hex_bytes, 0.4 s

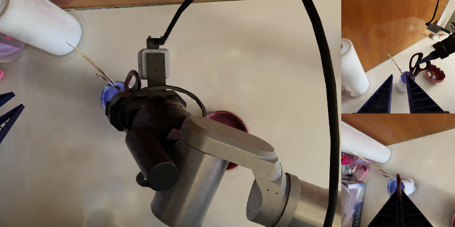R -241 695 96, -52 70 49, 83 55 9, 6. L -401 586 69, 68 37 63, 71 -13 -69, 27. Camera 861, -24 97 8, 97 24 0

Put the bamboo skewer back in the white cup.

7FF80F8027DF812808765800800800800800800BBC
